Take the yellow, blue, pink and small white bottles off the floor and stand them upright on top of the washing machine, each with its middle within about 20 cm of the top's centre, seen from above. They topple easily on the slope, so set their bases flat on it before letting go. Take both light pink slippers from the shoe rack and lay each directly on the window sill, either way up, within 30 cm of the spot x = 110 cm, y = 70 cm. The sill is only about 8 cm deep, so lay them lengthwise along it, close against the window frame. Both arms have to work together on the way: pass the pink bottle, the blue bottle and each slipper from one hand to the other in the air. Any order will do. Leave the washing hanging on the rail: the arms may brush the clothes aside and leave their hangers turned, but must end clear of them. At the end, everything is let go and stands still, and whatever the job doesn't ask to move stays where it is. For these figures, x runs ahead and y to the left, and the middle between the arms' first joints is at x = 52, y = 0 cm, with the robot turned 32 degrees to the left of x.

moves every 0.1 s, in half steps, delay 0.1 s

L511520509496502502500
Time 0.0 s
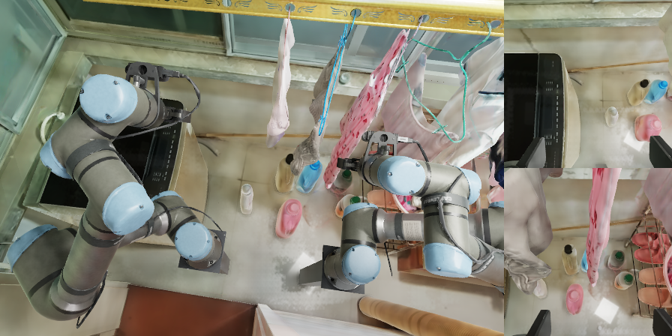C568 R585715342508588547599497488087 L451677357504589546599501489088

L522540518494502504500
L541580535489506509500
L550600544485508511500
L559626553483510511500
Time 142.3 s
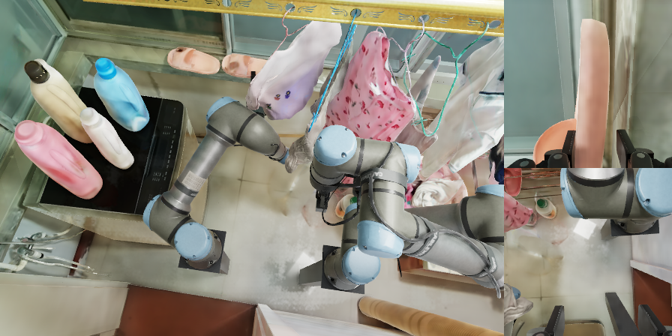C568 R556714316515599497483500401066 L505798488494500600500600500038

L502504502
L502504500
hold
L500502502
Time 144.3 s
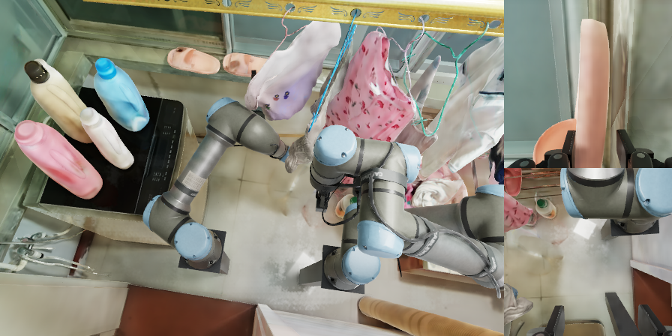C568 R556714316515599497483500401066 L505799490494499600500600501038

L500498504
L500500506
L500500506
L500500504
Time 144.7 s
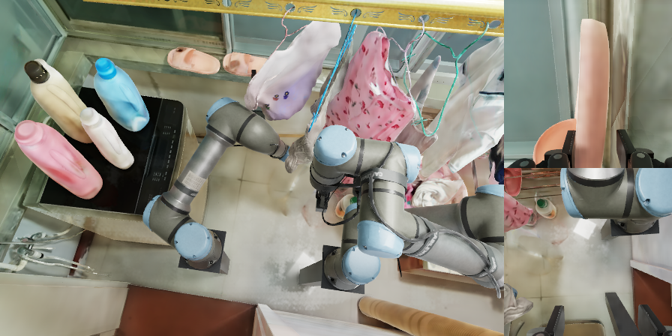C568 R556714316515599497483500401066 L505799491494499600500600501038

L500500500
hold
L500500498
hold
hold
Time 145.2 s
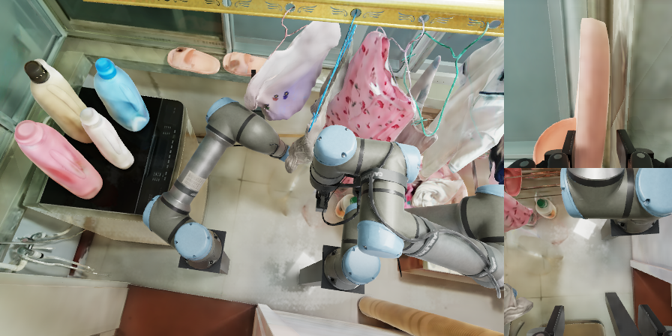C568 R556714316515599497483500401066 L505799491494500600500600500038

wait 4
L500502500
L500506498
L500506498
L500506500
L500506500500500500522
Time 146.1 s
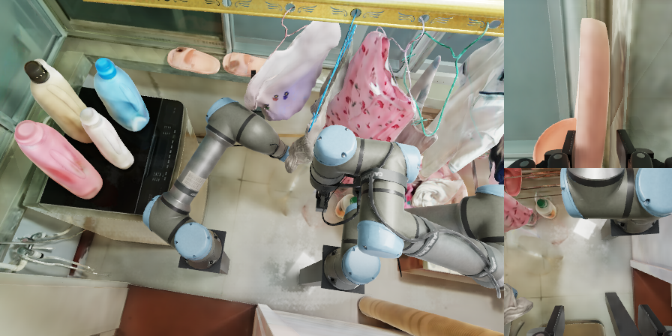C568 R556714316515599497483500401066 L505799491494499600500600501038

L500506500500500500522
L500504498500500500522
L500504498500500500517
L502494480
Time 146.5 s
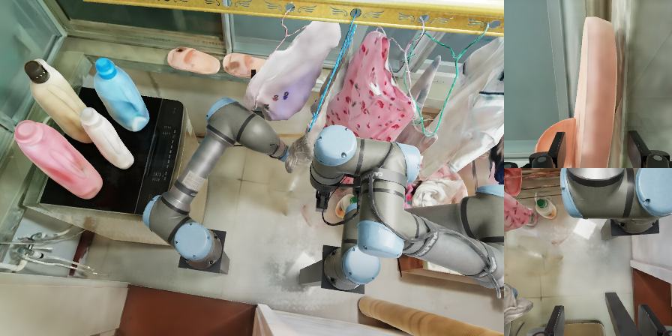C568 R556714316515599497483500401066 L505800491494499600500600501056

L503486462
L503478440
L502478434
L475476436498506500500
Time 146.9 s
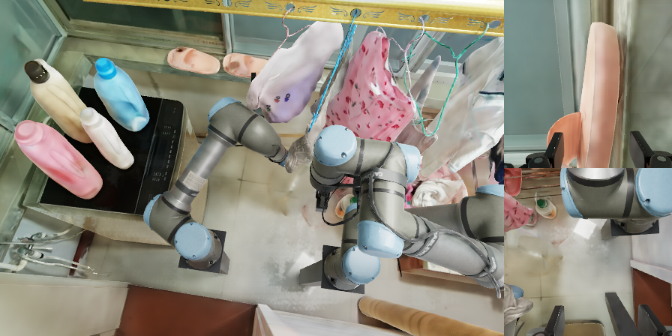C568 R556714316515599497483500401066 L505798483494499600500600501060

L445474446494512500500
L407466448492514499500
L393464445490512499500
L381460440490508499500
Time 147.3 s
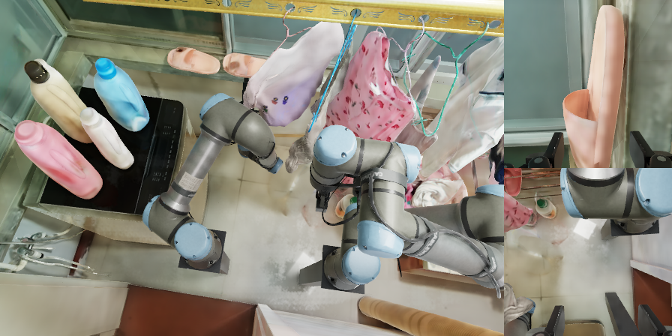C568 R556714316515599497483500401066 L495793473501503600500600497060

L381458440490504499500
L380458438490498499500
L382458438490496499500
L382460436492494501500
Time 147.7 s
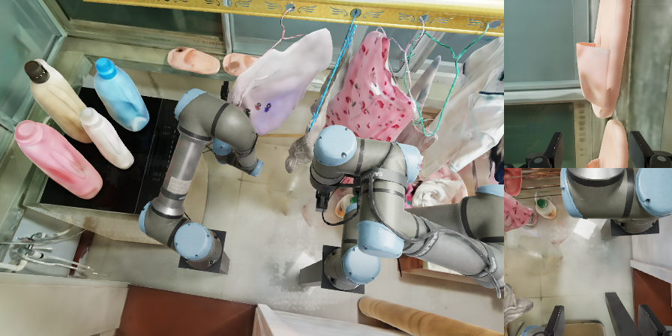C568 R556714316515599497483500401066 L473787462503510599500599490060

L382458434492492501500
L390462437492490501500
L399464440492490499500
L426474454496492498500
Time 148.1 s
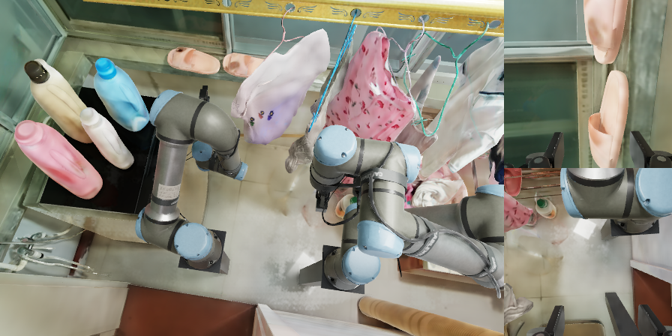C568 R556714316515599497483500401066 L455780452498515599500599485060

L443478465498494500500
L475488484
L487494493
hold
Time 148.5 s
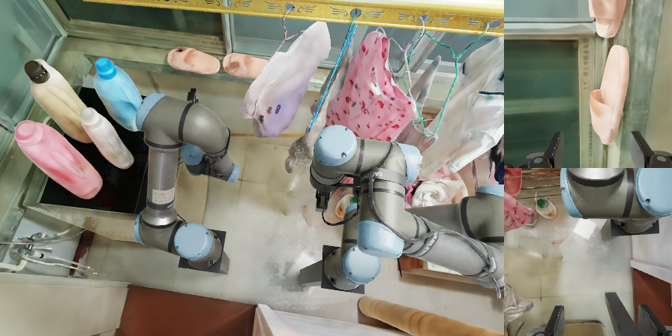C568 R556714316515599497483500401066 L444777445494517598501599483060

hold
hold
hold
hold
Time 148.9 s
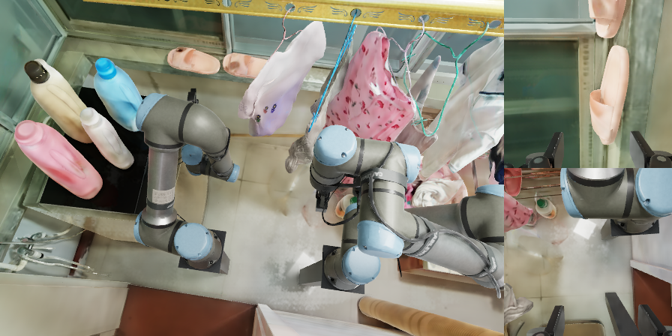C568 R556714316515599497483500401066 L444777445494517598501599483060

hold
hold
hold
hold
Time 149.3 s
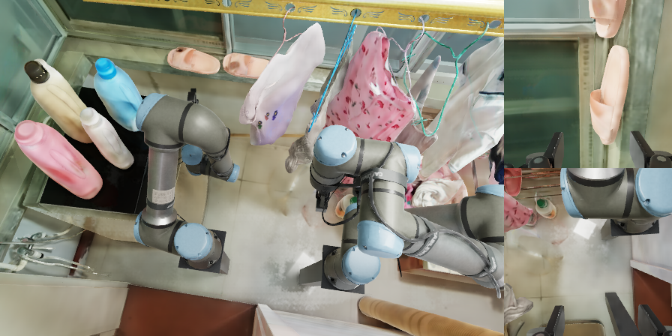C568 R556714316515599497483500401066 L444777445494517598501599483060

hold
hold
hold
hold
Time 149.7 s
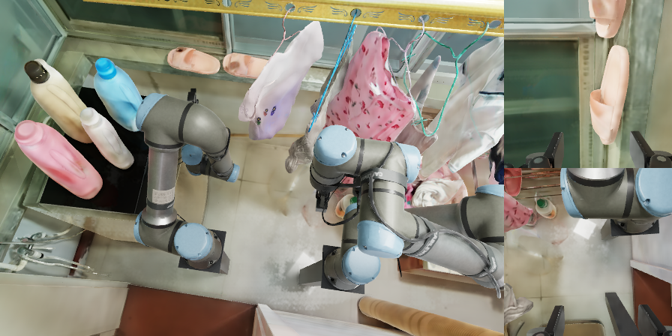C568 R556714316515599497483500401066 L444777445494517598501599483060

hold
hold
hold
hold
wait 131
done
